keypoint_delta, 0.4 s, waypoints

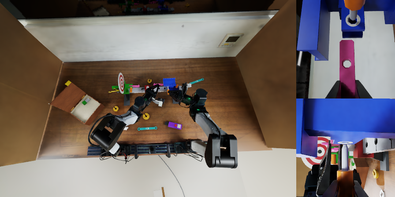R 134 702 301, -86 16 48, 17 99 -1, 13. L 54 698 343, 61 -2 79, 1 100 1, 13. Camera 909, -1 94 35, 100 1 0

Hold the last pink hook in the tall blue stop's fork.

R500500499502513502498487502 L501504500500488499500515500
